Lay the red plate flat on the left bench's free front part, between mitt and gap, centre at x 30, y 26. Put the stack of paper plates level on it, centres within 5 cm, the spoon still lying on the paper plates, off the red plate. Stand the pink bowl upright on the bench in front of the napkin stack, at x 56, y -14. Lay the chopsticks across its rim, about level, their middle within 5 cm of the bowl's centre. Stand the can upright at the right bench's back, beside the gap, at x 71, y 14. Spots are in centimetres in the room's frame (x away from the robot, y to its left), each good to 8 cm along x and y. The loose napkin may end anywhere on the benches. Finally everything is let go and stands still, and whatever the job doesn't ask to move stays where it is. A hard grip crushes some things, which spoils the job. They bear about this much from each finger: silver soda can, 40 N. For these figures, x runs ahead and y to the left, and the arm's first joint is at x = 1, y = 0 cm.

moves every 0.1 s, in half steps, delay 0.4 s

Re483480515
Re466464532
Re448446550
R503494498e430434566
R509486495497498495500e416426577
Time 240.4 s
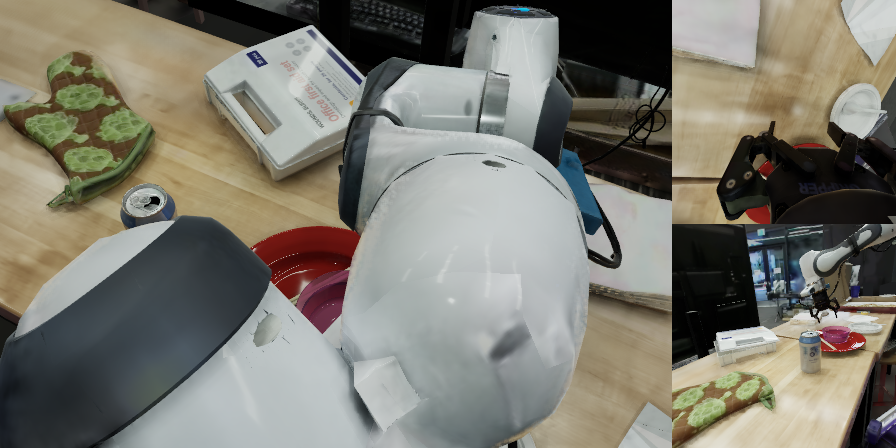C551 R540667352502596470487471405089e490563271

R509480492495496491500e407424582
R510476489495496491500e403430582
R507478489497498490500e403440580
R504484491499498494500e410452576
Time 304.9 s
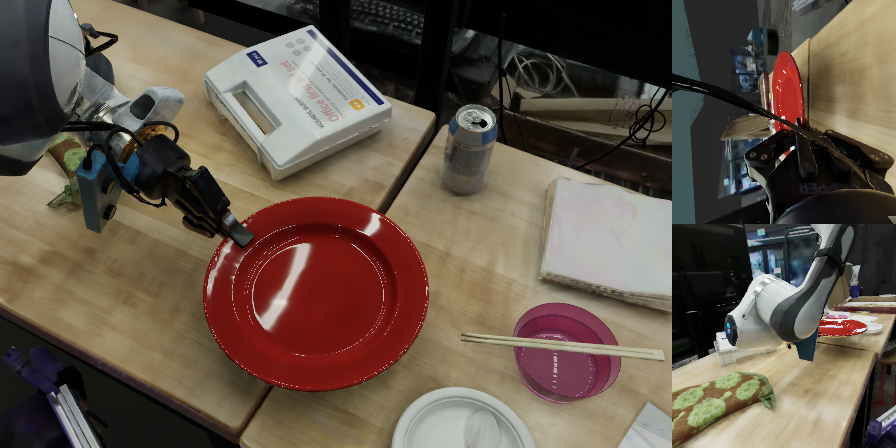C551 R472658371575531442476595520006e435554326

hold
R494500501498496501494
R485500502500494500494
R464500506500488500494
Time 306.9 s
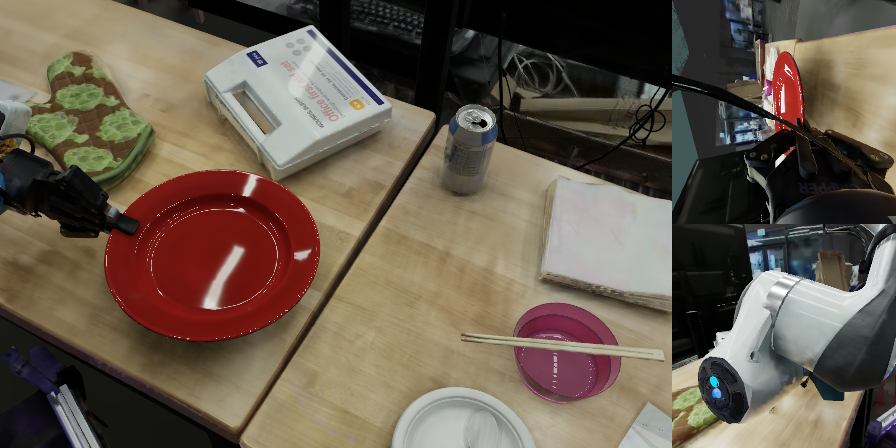C551 R434661378591533474468594506006e420554326

R461540505508502514494
R466540502509504515494
R471538499509504515494
R475534497509506515494
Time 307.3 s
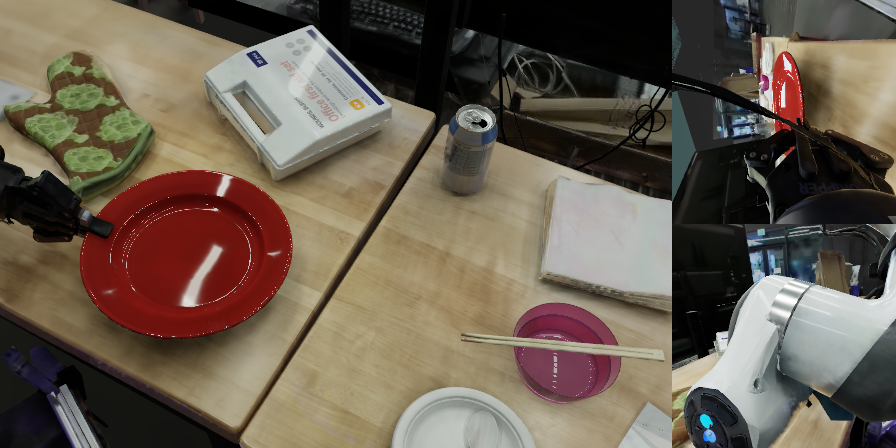C551 R426663379591535478465594505006e418556328

R477532493509506515494
R479532492509508515494
R482532490509508515494
R482534490509508518494
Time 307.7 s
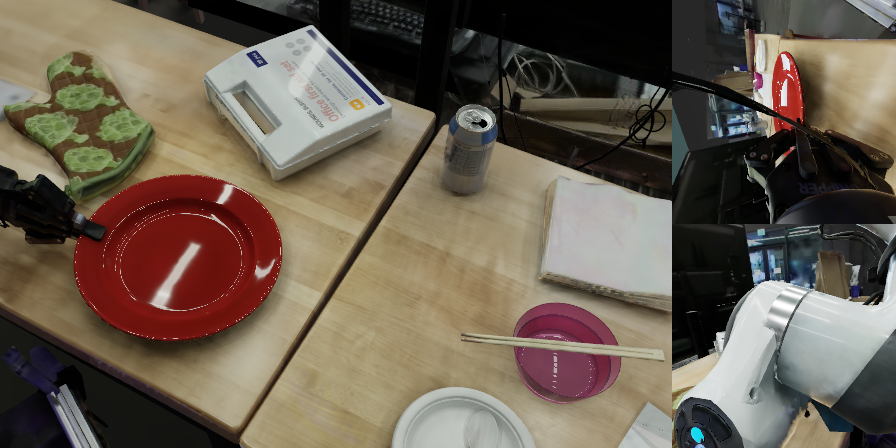C551 R423667381590539480461592506006e417557329

R482536490510508520494
R482536490509508518494
R481534488509506518494
R483532487508506516494
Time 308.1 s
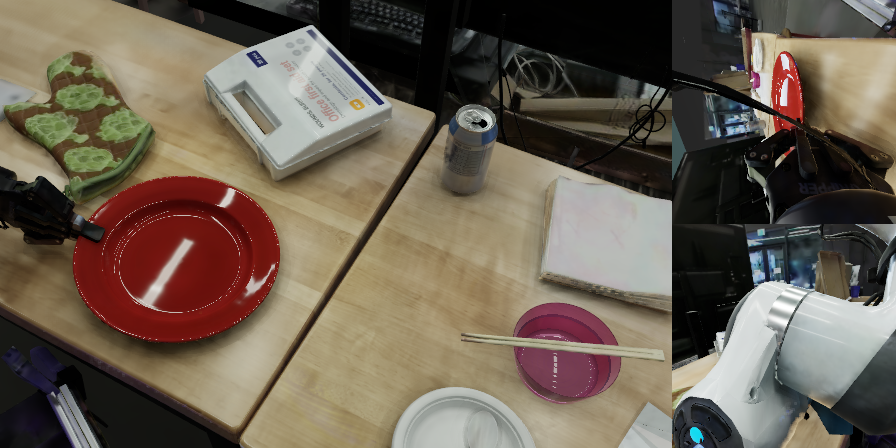C551 R423668381589540481460591506006e417557329

R483530487508506516494
R484530486508506516494
R484530486508506516494
R484524486507506515494
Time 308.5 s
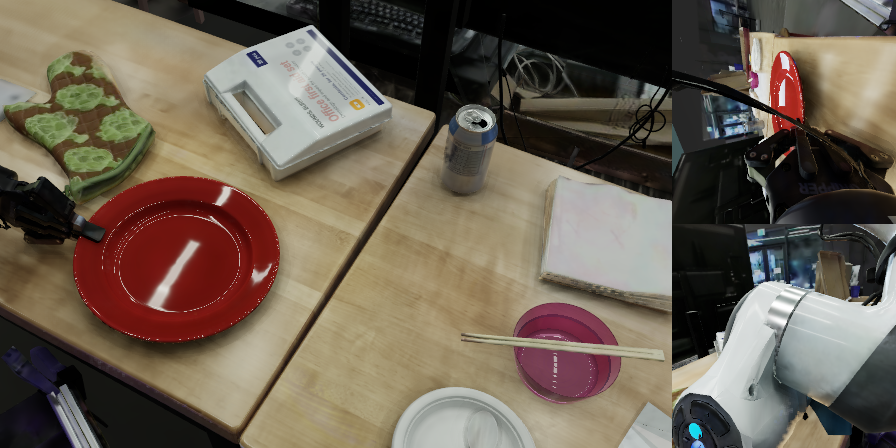C551 R422669381589542481459591507006e418557329

R488516488505504511494
R489518490503504510494
R490516492502504508493
R492514495
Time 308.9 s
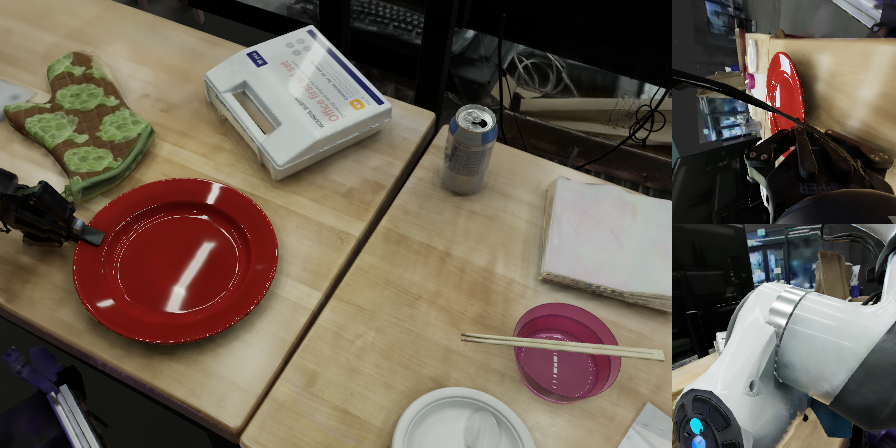C551 R422670381587545480456589509007e418556329

R495510499
R497506502
R498504501
R498504501
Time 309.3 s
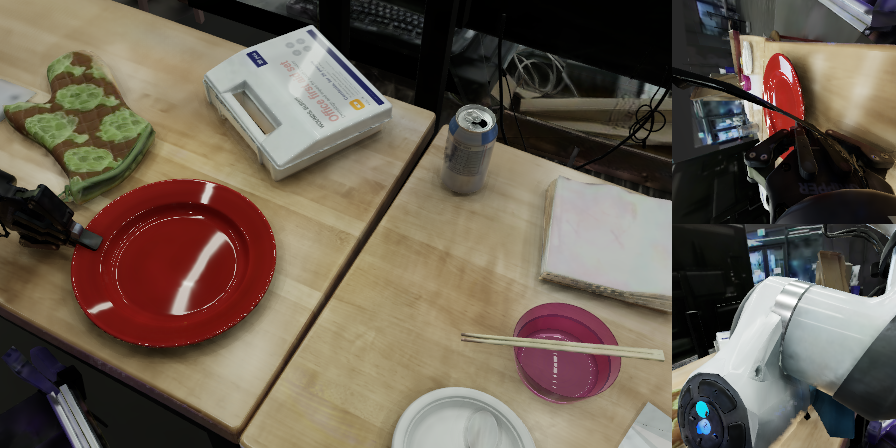C551 R421672379585549480453587511008e419556328

R498504501
R499504503
R499504503
R499504503
R499504503
R499504503
R499504503
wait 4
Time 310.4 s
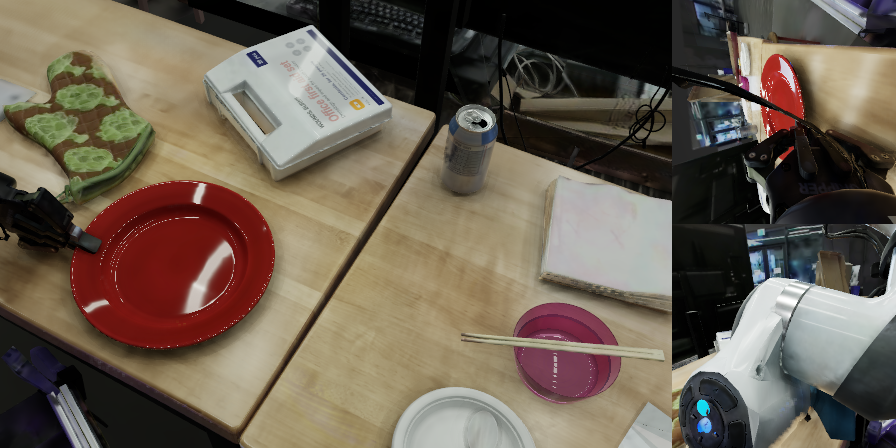C551 R420672379585549479452587511009e419556328

R499498503
R499496503
R499496503
R499496503501498497518
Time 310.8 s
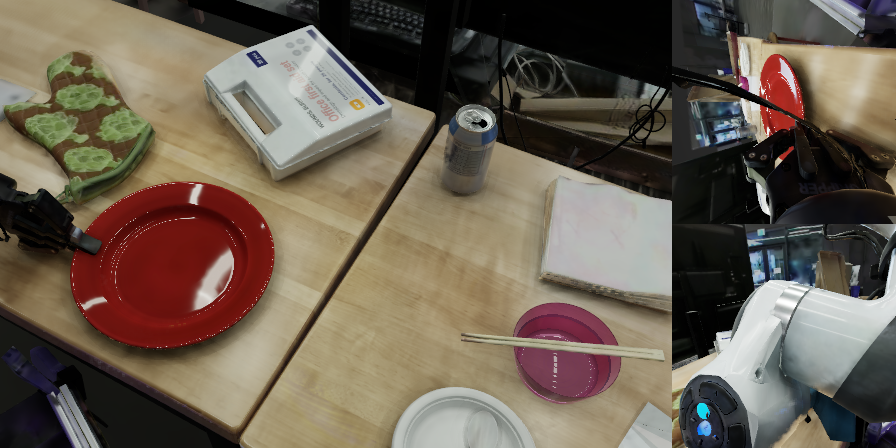C551 R420673379585549479452587511009e419556328

R499496503501498497518
R499496503499498498518
R505490501498498497509
hold
R503498498
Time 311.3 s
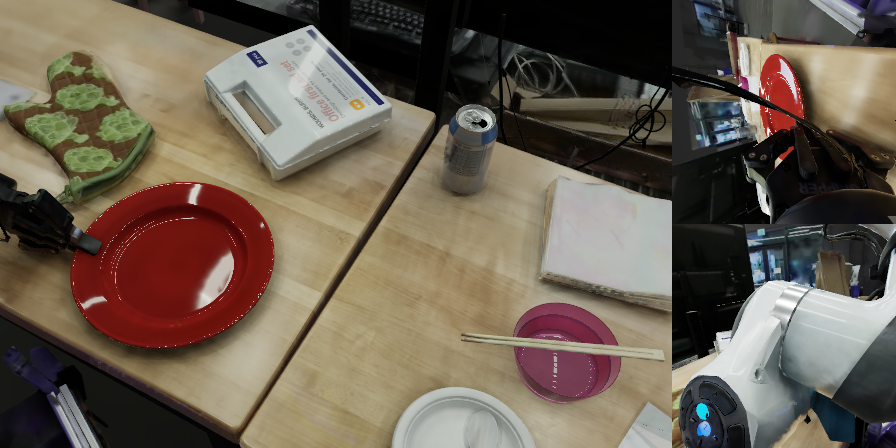C551 R420673380584549479452587513022e419556328

R503498498
R503498498
R503498498
R503498498
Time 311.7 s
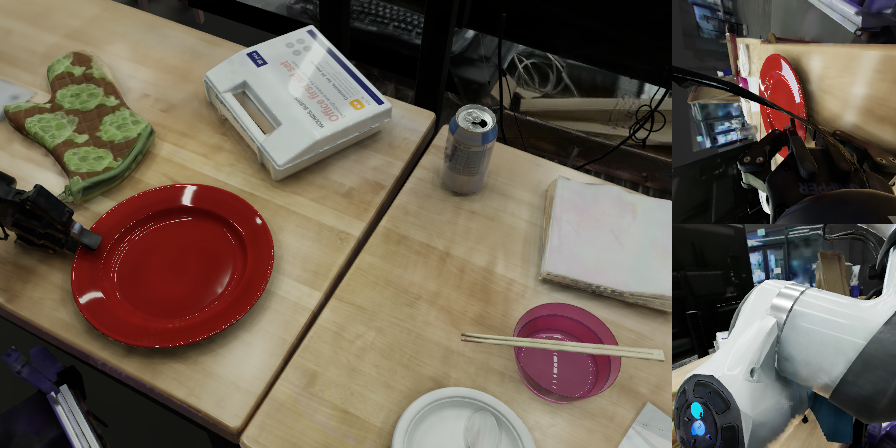C551 R420673380585549479452587513027e419556328

R503498498
R500496500
R494494501
R480488505
R466484509
R454468514499500503500
R447450513499500505500
R457422510501502513500
R469398507503504520500
R506384494505508523500
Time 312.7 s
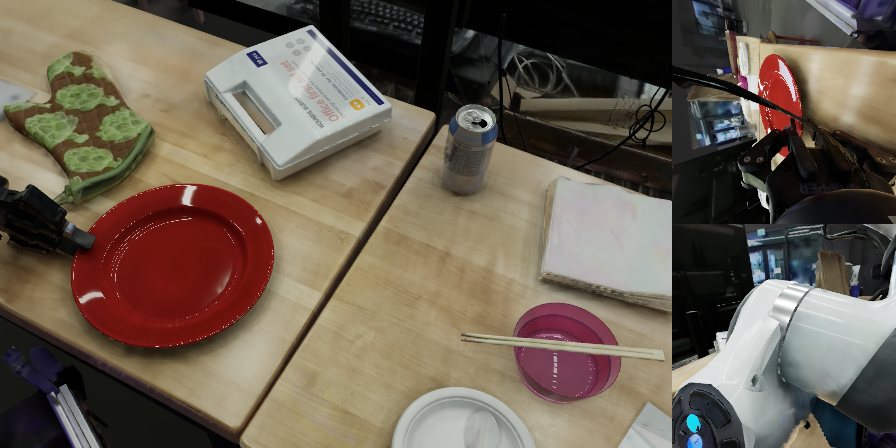C551 R416673381585550481452587512027e418556328

R539380483507510526500
R575408469505512520500
R598438457506514513500
R601464450504514507500
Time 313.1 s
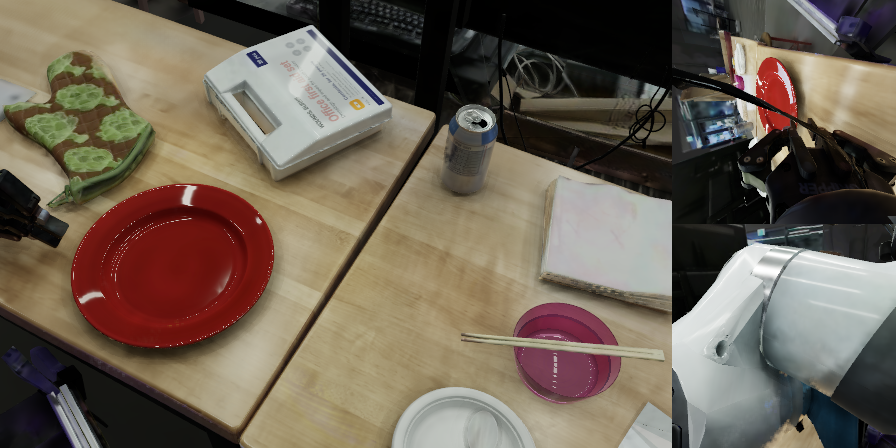C551 R409665382580557480445582513027e418553324

R601480446503514505500
R599486447503514505500
R602486448502516503500
R576484459504512502500
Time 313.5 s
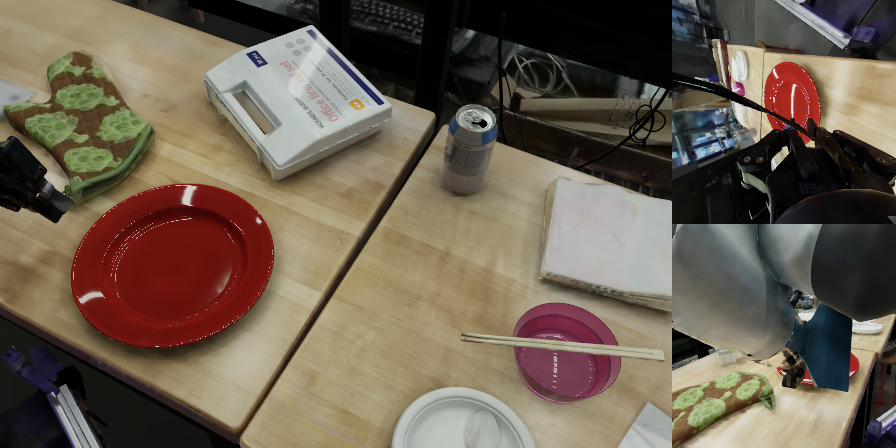C551 R419654380574563475440578519027e422546312

R576484459504512502500
R577484458504512502500
R589484453502514503500
R570484462502510503500
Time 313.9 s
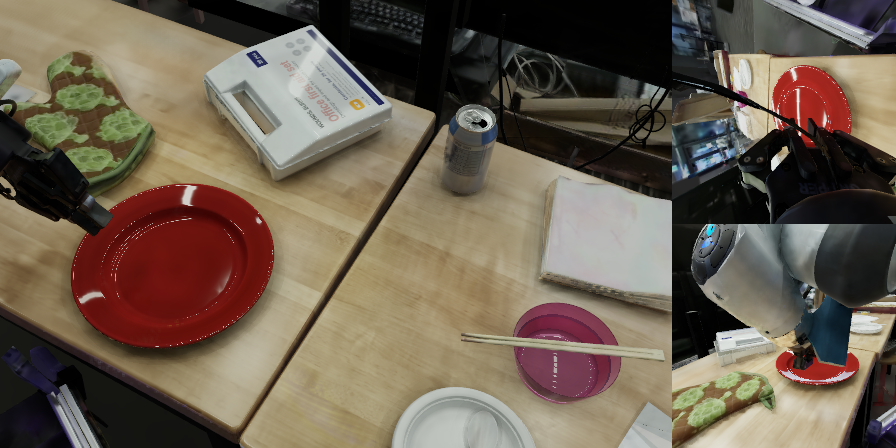C551 R432654374571564469441577524027e425542305

R574484460503512505500
R577484458505512504500
R589486453505514504500
R596486451504516502500
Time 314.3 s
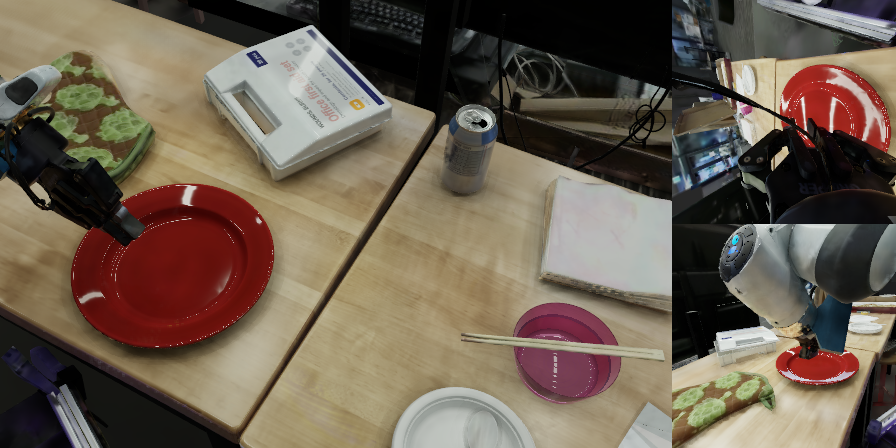C551 R442654369569564465443577528027e426541300

R600486449504516502500
R601484450504516502500
R602484452504514502500
R603484454504514500500
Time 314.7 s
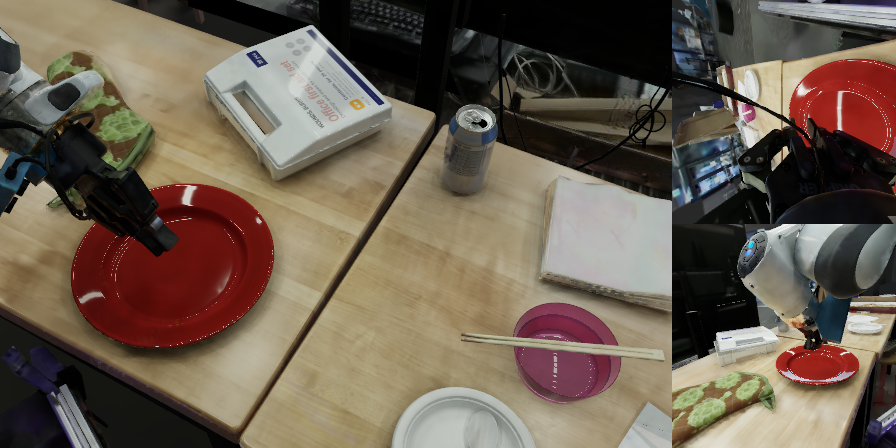C551 R453654365565564460445576533027e428540296

R603484454504512500500
R603484454503512498500
R603484454503512498500
R603484454502514499500
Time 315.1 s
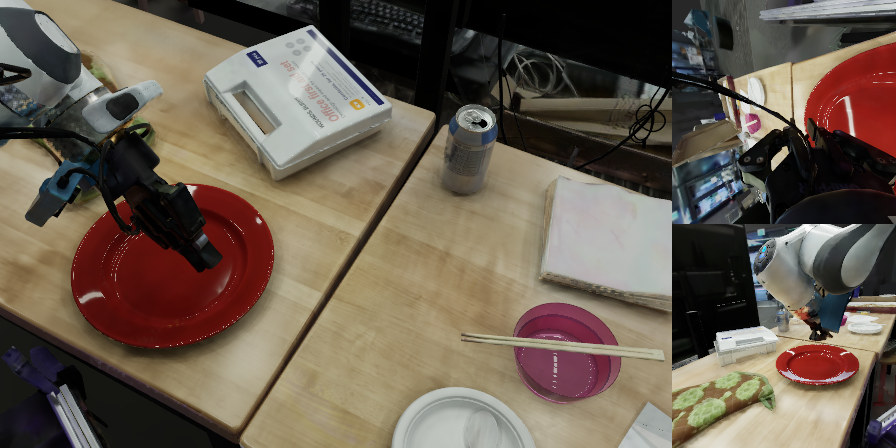C551 R466654358560566454447575539027e430539292

R574486464503508501500
R575486466503508501500
R579484464503508498500
R592484458503510498500
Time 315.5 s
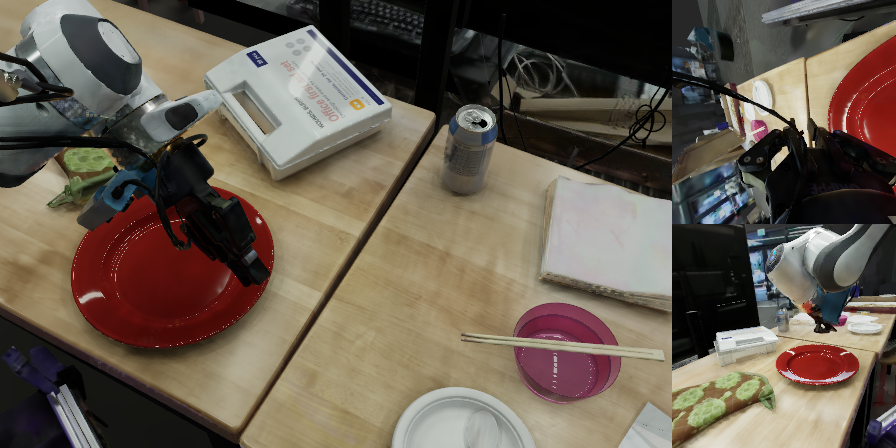C551 R480654353555566449451575544027e432538290

R599486454503512498500
R602488452502514499500
R599488454502514499500
R595502456499512498500
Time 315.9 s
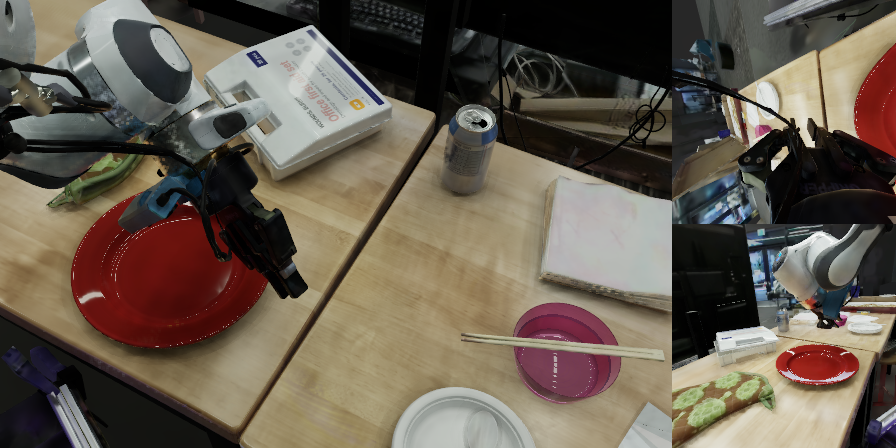C551 R490653348551566445454575547027e434538290

R588512460498510497500
R580522466498506497500
R563530473495504496500
R549530480495502496500
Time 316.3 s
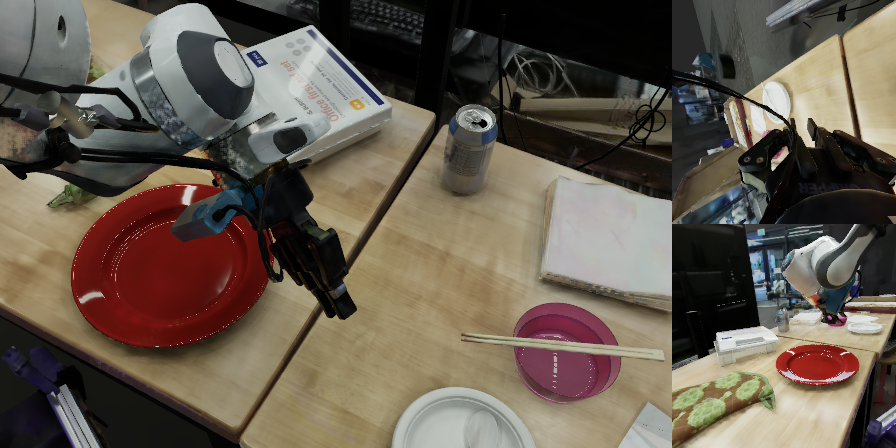C551 R504653341546567442458575552027e436538289

R537528484496502493500
R533522489498502492500
R530518491498502492500
R526510493500502493500
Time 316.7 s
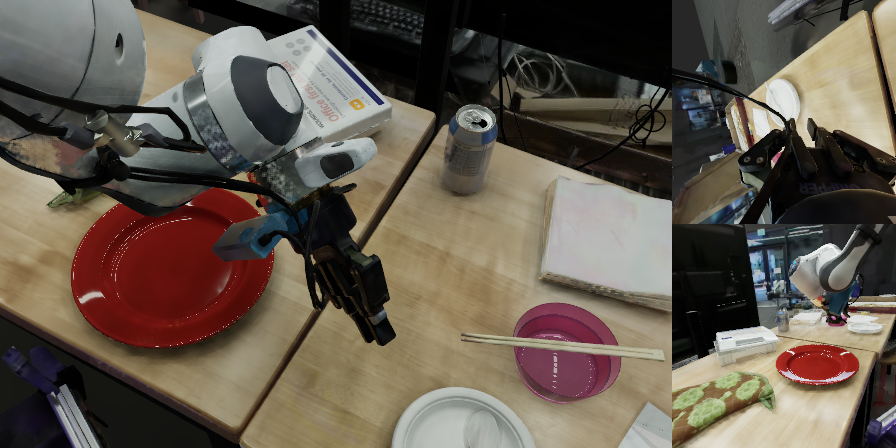C551 R512658336545565439459576551027e440539292

R525508494500502493500
R525508494500502493500
R525510494500500493500
R525510494500500493500
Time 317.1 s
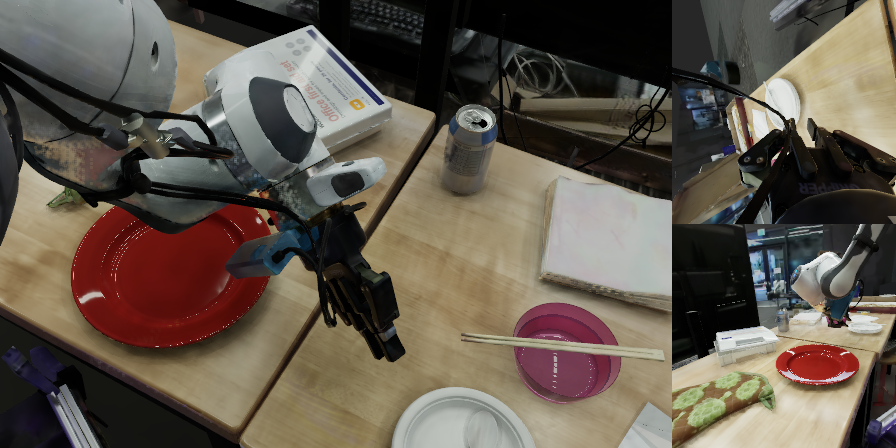C551 R514662334545563437460577549027e442540295

R521506496501500495500
R520500497501502495500
R518496499503502493500
R518494499503502493500
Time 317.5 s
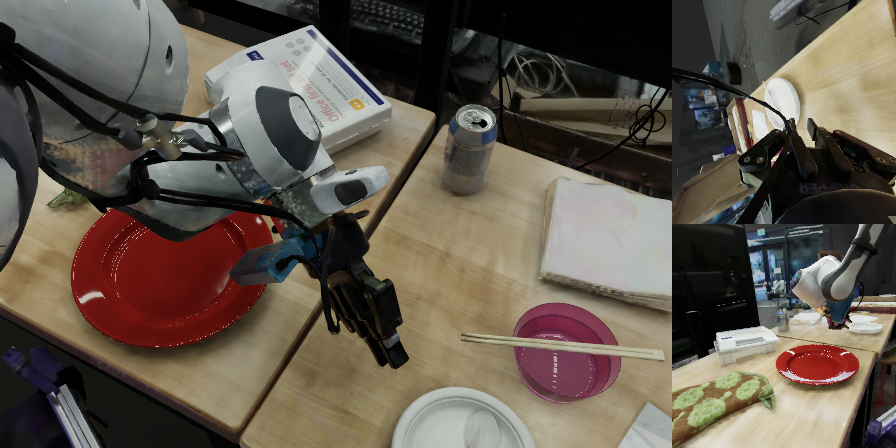C551 R515665333546562436461578548027e444541297

R518494499503500493500
R516494500501500495500
R514494501
R509496499
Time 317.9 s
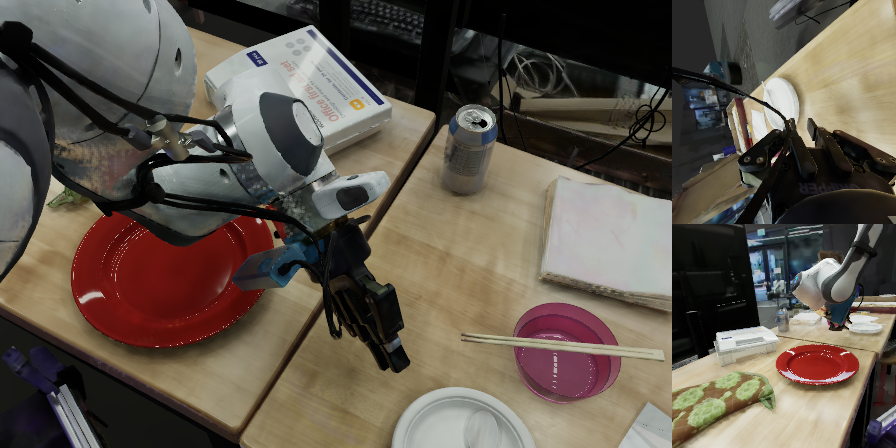C551 R516665333546562436461578549027e444541297

R504496502
hold
hold
hold
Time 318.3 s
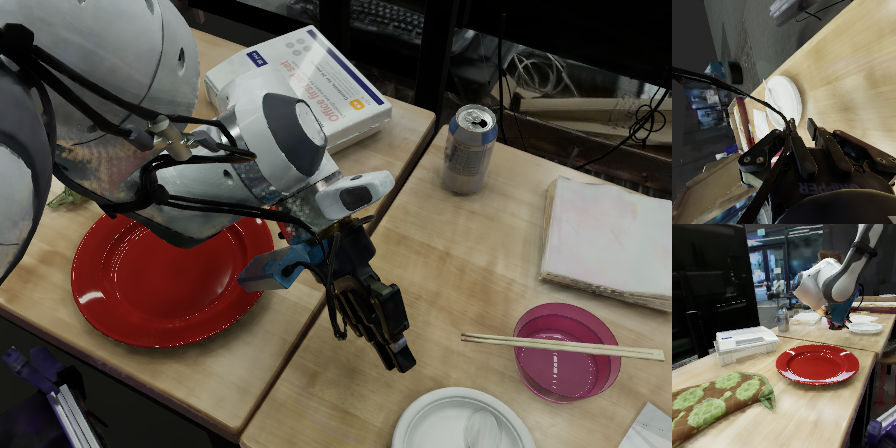C551 R517664332547561436463579549027e444541297

hold
R501504497
R502510492
R506522482498500497500
R509534473496500498500
R513544464495500496500
R516550457493502497500
R519546454
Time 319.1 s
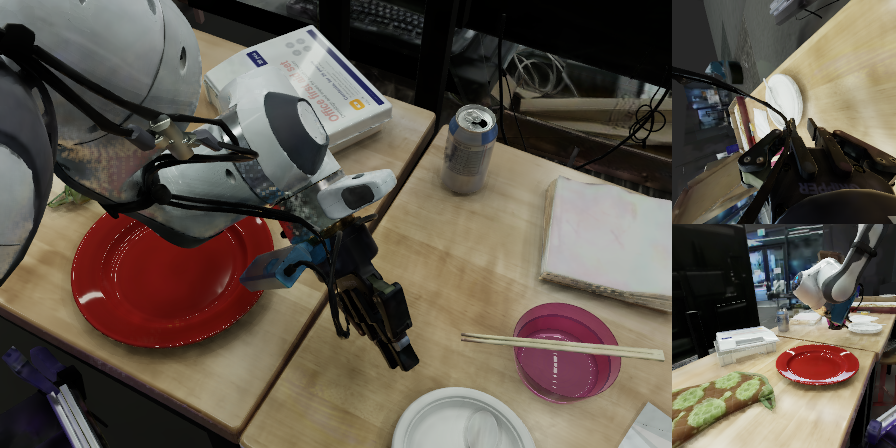C551 R518665332547561436464579549027e445541298

R520538455
R518526461
R516514465
R511506472
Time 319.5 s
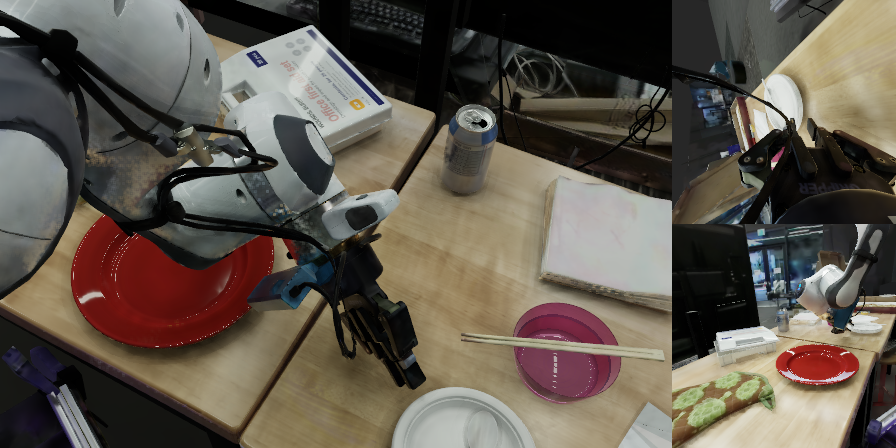C551 R521671327549558435466582547027e448543301

R504506476
R500506481500500500495
R497506483500500500495
R495506484500500500495
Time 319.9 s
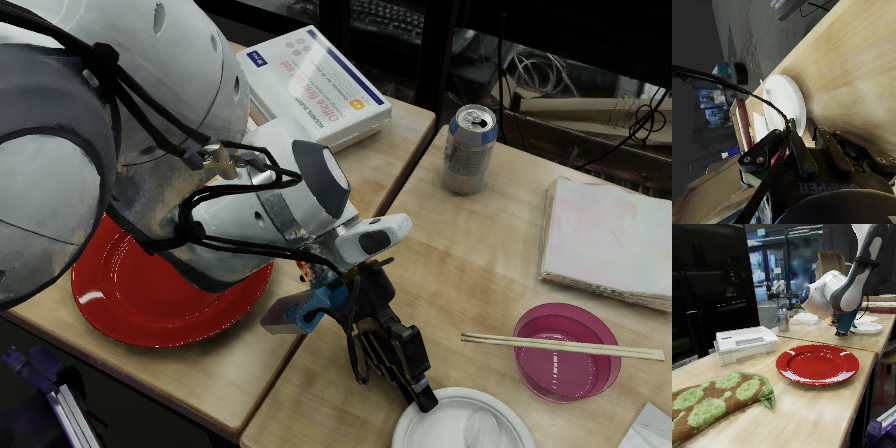C551 R524673324549557434466582546027e450543302

R494506487
R495504489
R497502490
R497502490
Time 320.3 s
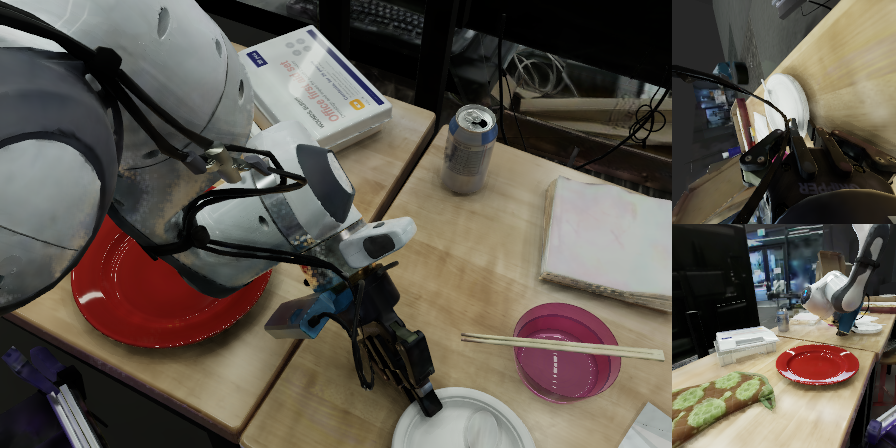C551 R524673323549557434466582546022e450543302

R498502492
R496502493
R495502496
R493502497501500502478
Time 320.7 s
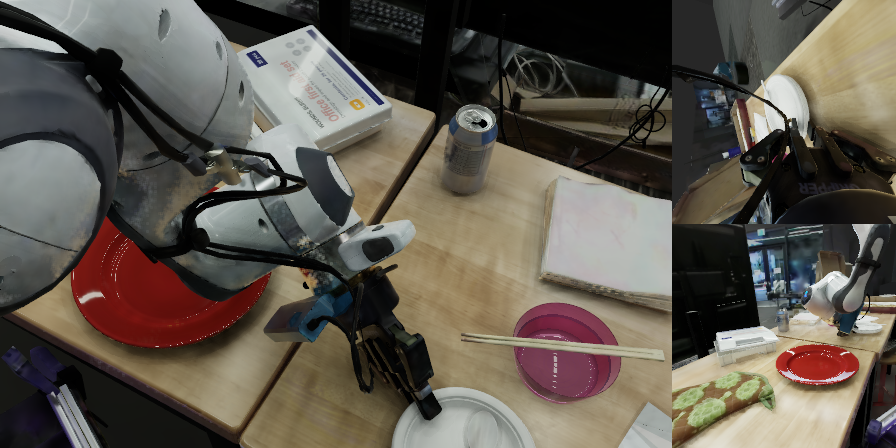C551 R525674322549557434466582546022e450543302

R493502497501500502478
R493500497501500502481
R495498499501500502484
R496498500501500502484
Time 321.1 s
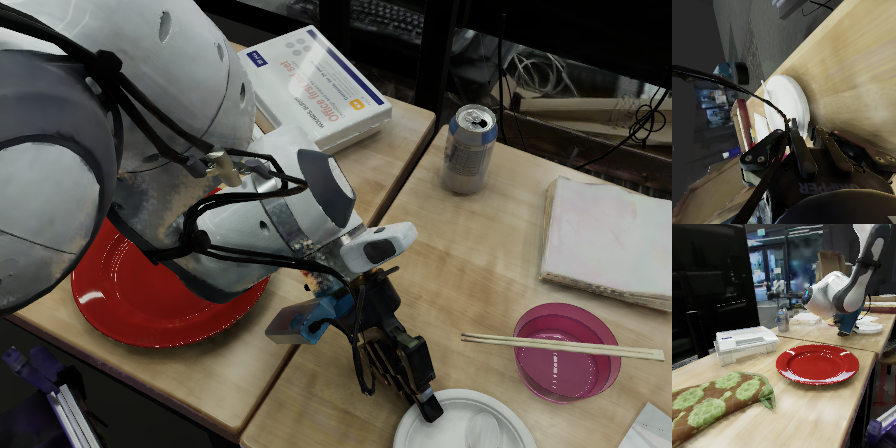C551 R525674322549557434466582546020e450543301

R496498500501500502484
hold
hold
hold
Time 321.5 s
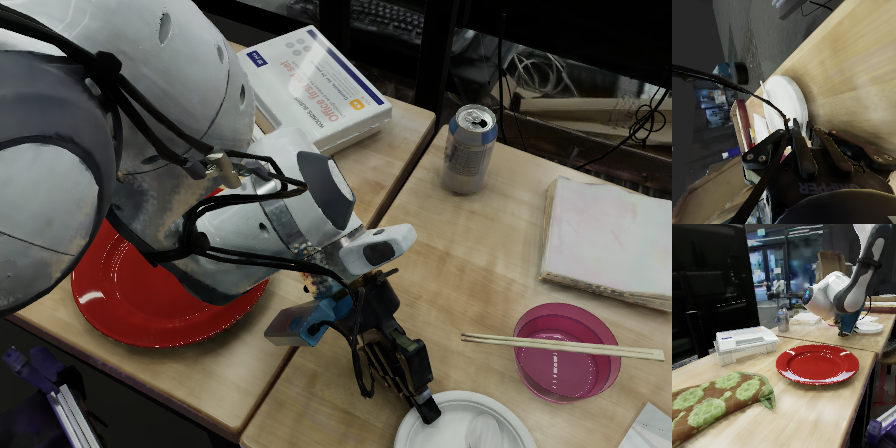C551 R524674321549557434466582546016e450543301

hold
R499496503
R499492503
R499480503
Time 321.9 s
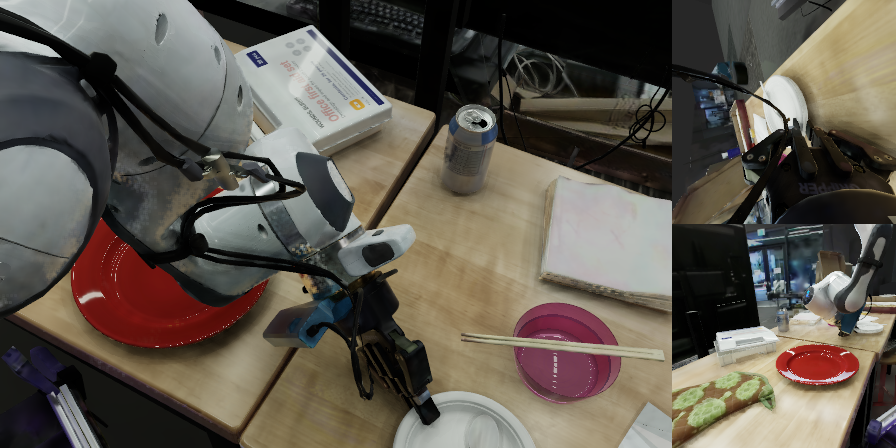C551 R524674321549558434466582547016e449543300

R499470503
R500448500
R502432499
R501422495
R499418491495500499490
R498430489495500499490
R498442489493500500490
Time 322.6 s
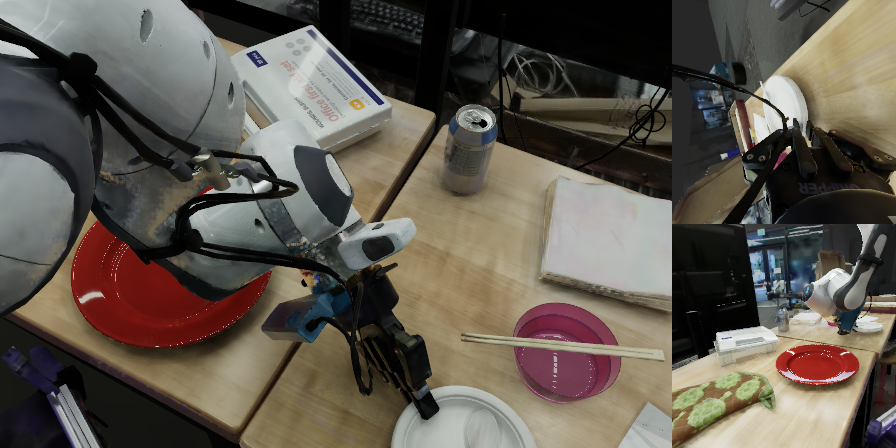C551 R524671323548559435465581548016e448542298

R498460489492500498490
R498474489492500498490
R499482491492500498490
R499484491490500499490
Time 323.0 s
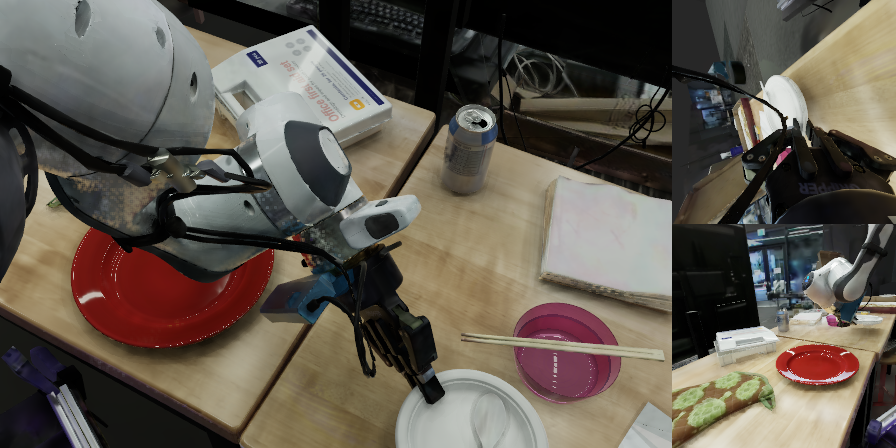C551 R524662323549560436465580549016e444540293

R500484493492502498490
R503482493492502498490
R502484496495500499490
R503488501
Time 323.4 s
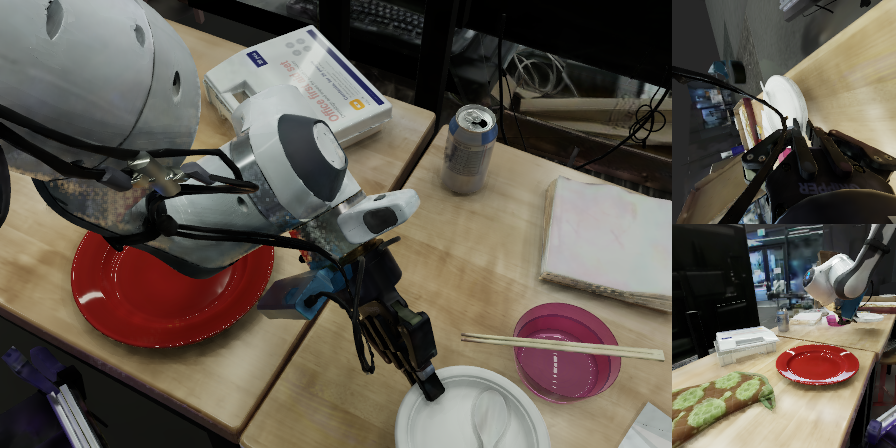C551 R524661322549560436465580549016e442539291

R503490505
R505494504
R504498502
hold
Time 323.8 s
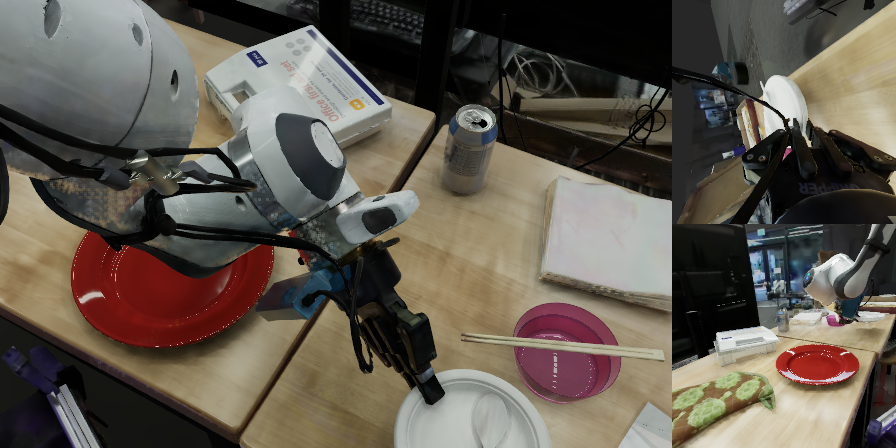C551 R524659321549558434466582546016e442539291

hold
hold
hold
hold
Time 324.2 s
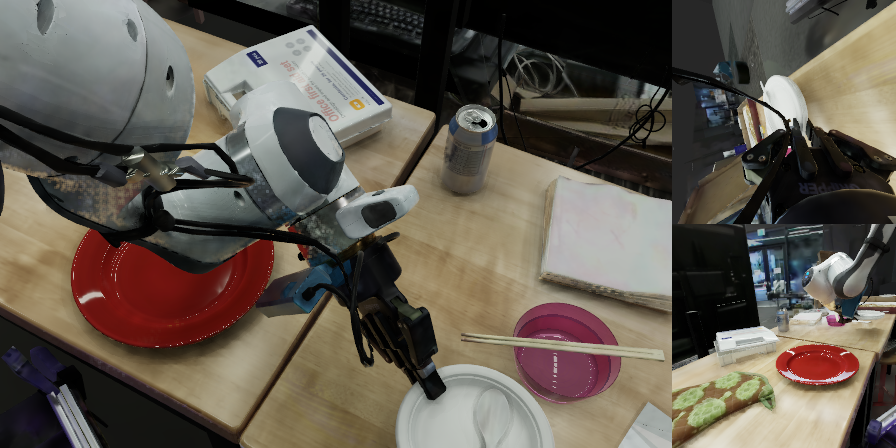C551 R524658322549557434466582546016e442539291

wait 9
R492504507
R486504511500498500490
R469502521500494500490
R450502530500490500490
R430500538500486500490
R415498542500484500490
R420494534501486497490
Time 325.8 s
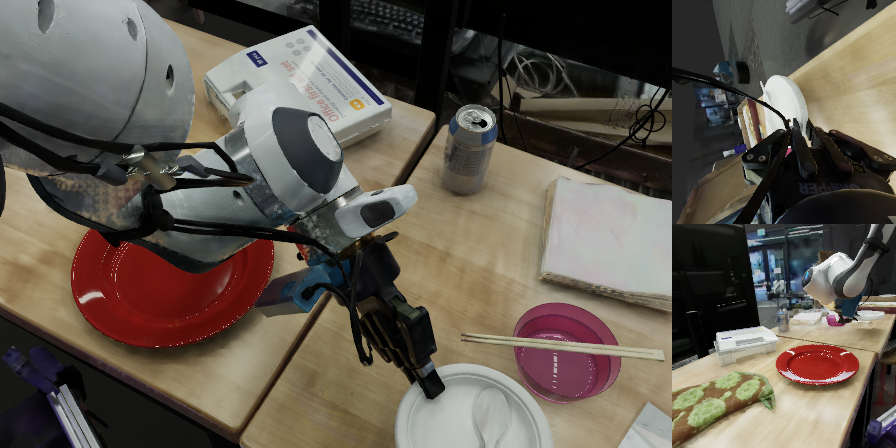C551 R522659324550558435465582545016e441539291

R419490533500486496490
R416488532501486495490
R411488535503486493490
R432488523503490493490
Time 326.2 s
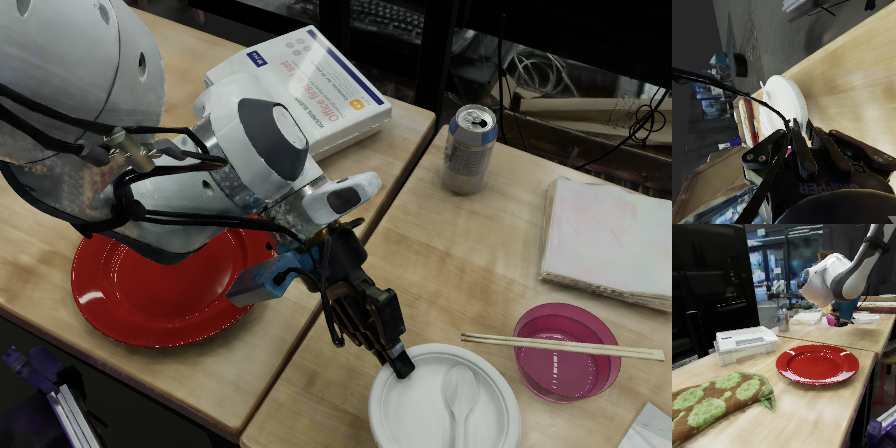C551 R514660330554558439459581542016e439539292

R432488523503490493490
R428488525503488493490
R418490531504486495490
R434488522503490493490
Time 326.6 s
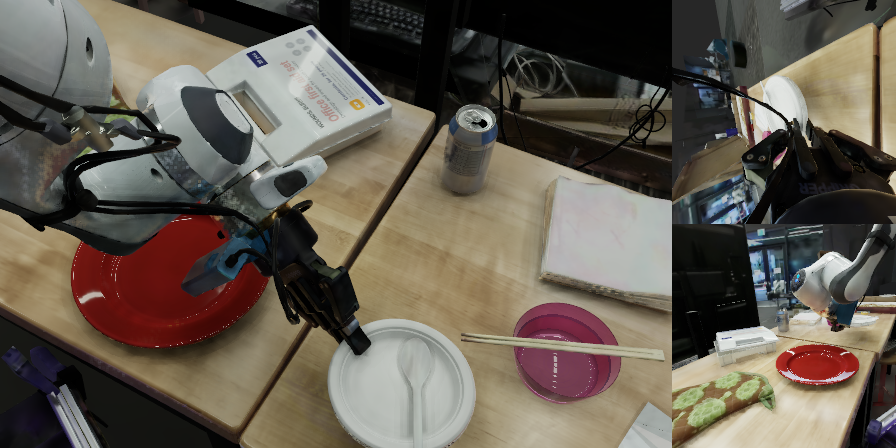C551 R501660338559558444455581537016e436539292

R432488523503490493490
R430488524503488493490
R421490532504486495490
R437490524505490492490
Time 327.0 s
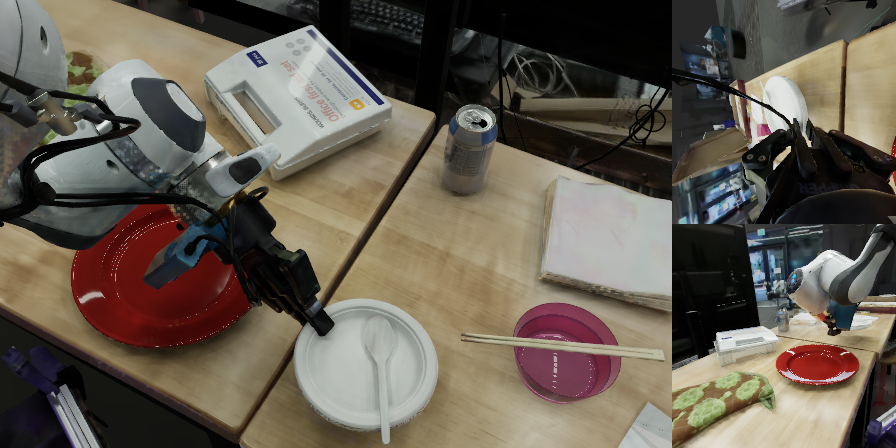C551 R492661343563558448453581534016e434539292

R435488528505490492490
R433488532503490493490
R422490541504488495490
R437492531504492495490
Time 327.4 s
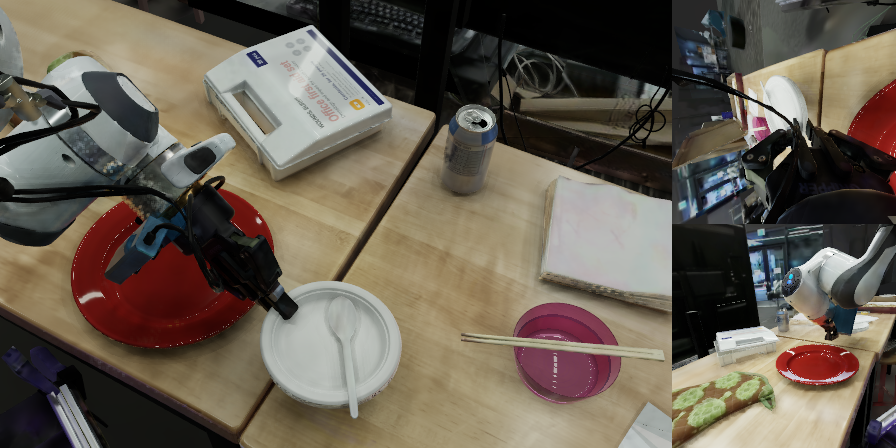C551 R482661348567558453450581530016e432539292

R435494535503492493490
R431498537501490495490
R422498545501488495490
R437500536502492496490
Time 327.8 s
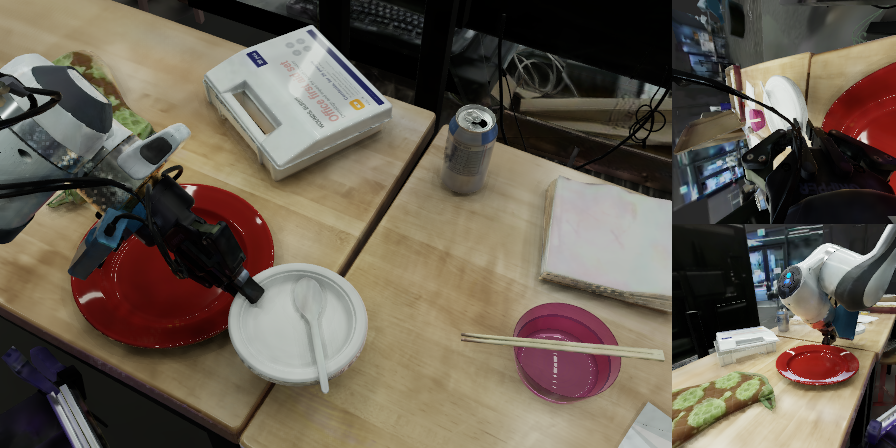C551 R473660354570559460448581527016e430539292

R434500538502494496490
R431500540502492496490
R422500545502490496490
R412504548502490496490
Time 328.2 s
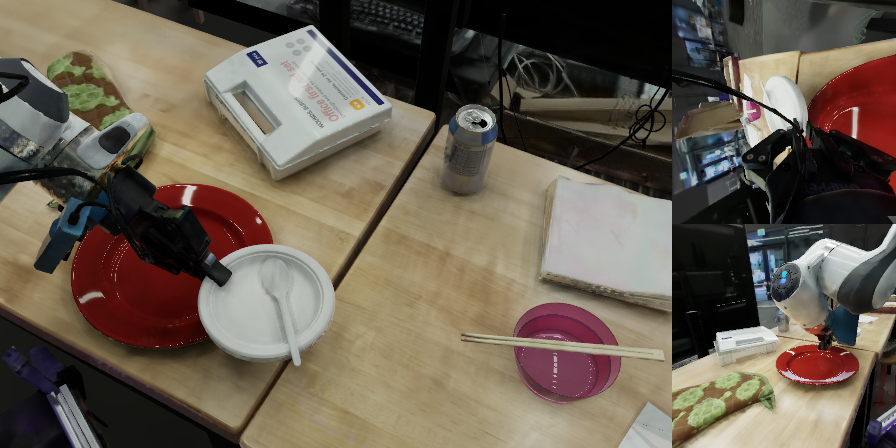C551 R463660360573559465446581523016e428539295

R409506551502492496490
R419508544502494496490
R429510541
R439510535503500498490
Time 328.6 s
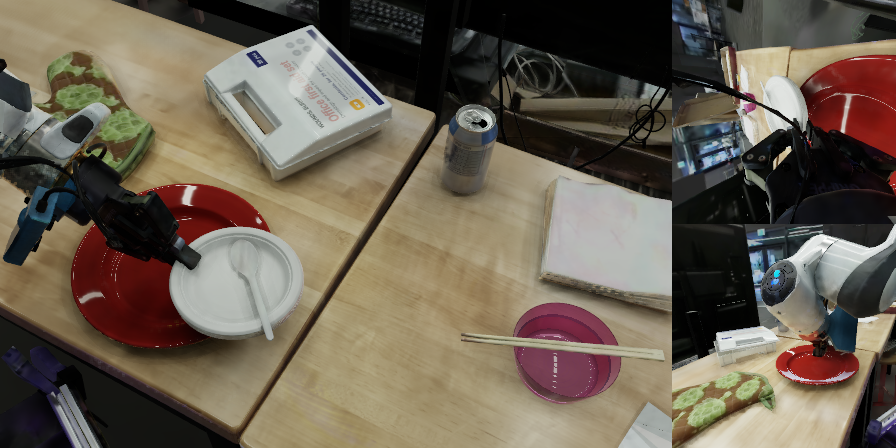C551 R453660366575559471444581519016e427540299

R448510529
R458508523
R464506517502504496490
R471504513502504496490
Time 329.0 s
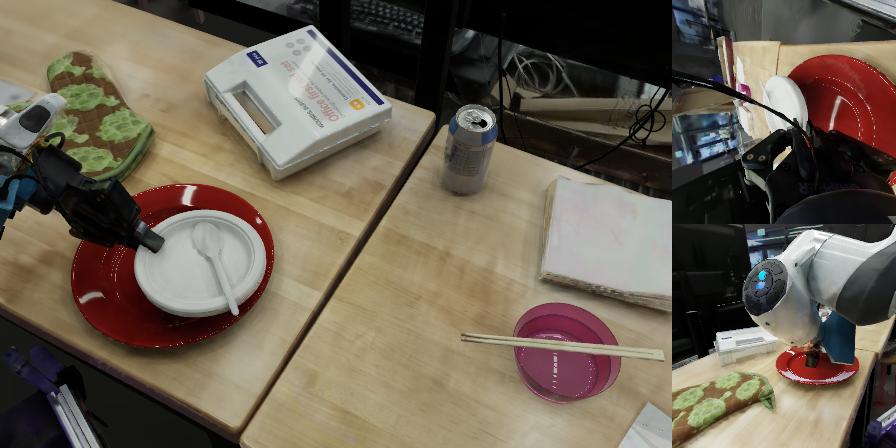C551 R442661372576560475442580516016e426542305

R474504511504504495490
R476502510505504497490
R479502508504504495490
R478500506504504495490
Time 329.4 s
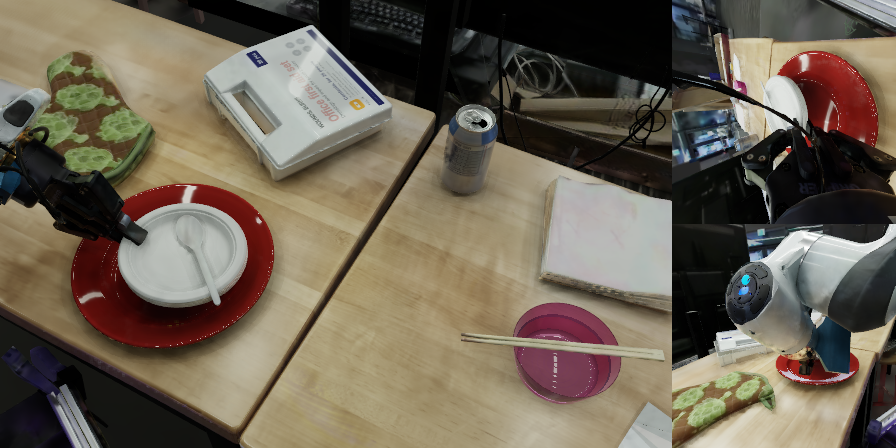C551 R437663376576561476441580515016e426544309

R480500505504504495490
R483500503504506495490
R488498500504506495490
R493498500504506495490
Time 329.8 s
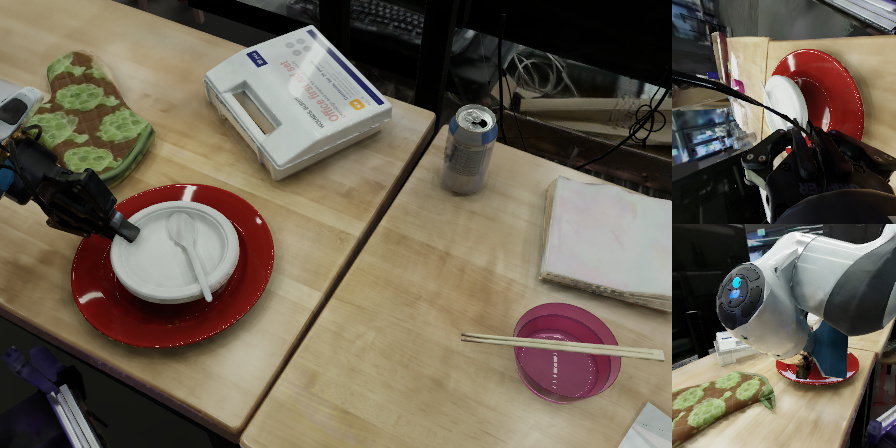C551 R434664378576561477441579515016e426545311

R493496497504504495490
R495496496504504495490
R495496496504504495490
R495496496502504496490
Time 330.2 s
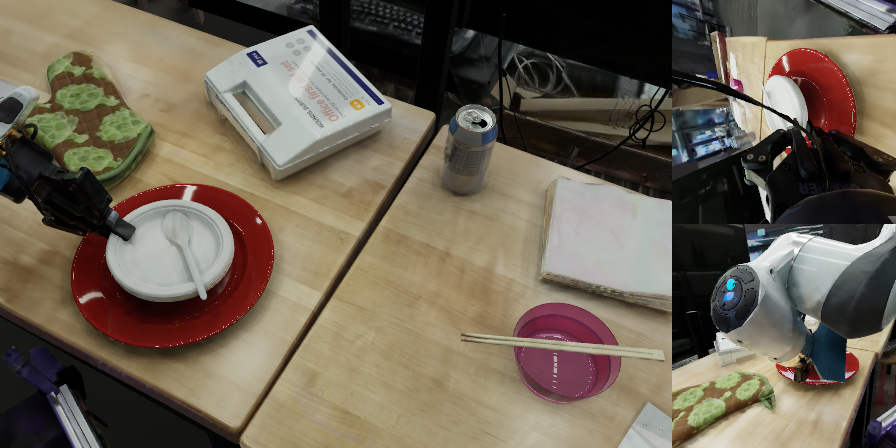C551 R433664378575561477441579516016e426545313

R496498498
hold
hold
R504500502
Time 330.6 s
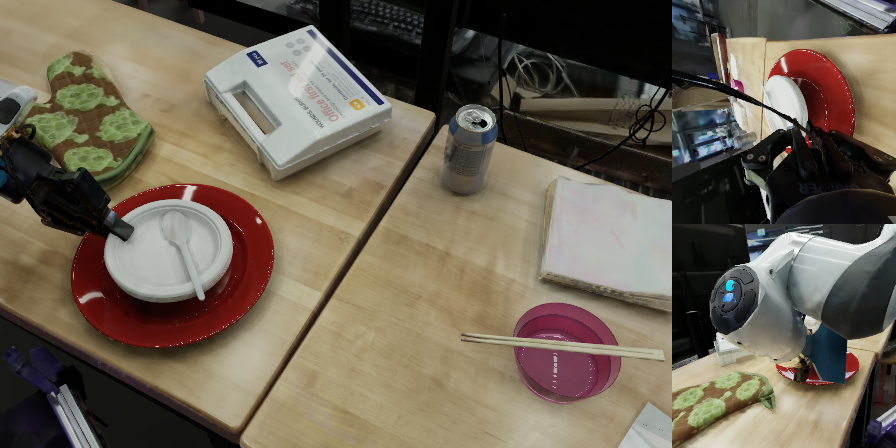C551 R432664378576561477442580517016e425546313

hold
hold
hold
hold
